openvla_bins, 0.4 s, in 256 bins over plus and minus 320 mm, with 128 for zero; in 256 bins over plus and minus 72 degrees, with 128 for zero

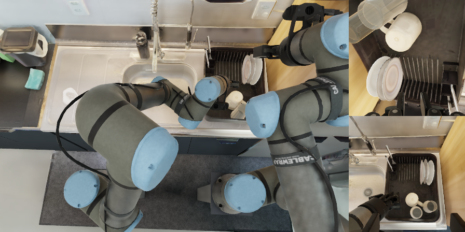R 288 -176 694, 1 -16 99, 100 3 0, 88. L 221 -144 1034, 38 -18 91, -92 -10 37, 23. Camera 1204, -1 -31 -95

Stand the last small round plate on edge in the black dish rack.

128 128 128 128 128 128 255 126 130 127 128 128 128 70
